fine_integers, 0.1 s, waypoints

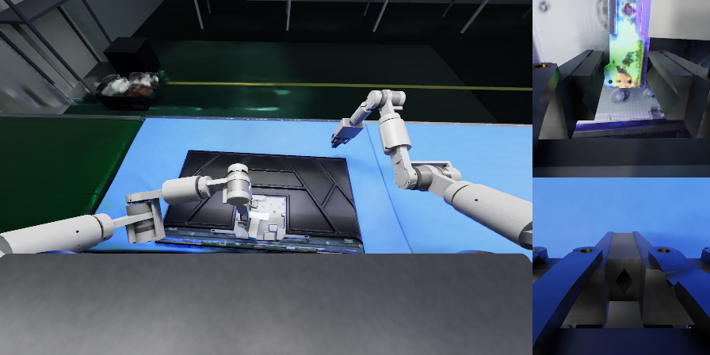R 754 -367 100, 24 4 -97, -6 -100 -5, 0. L 392 82 55, 0 1 -100, -99 13 0, 33. Base. Camera 108 -1 841, 51 0 -86, 0 -100 0
75351,-36718,9978,-30752,953,-3699,0,39162,8216,5518,-20634,23619,47,3261,0,0,0

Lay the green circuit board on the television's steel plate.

75310,-36795,9953,-30753,898,-3637,0,39362,8216,5118,-20545,23647,28,2923,-2,11,-2
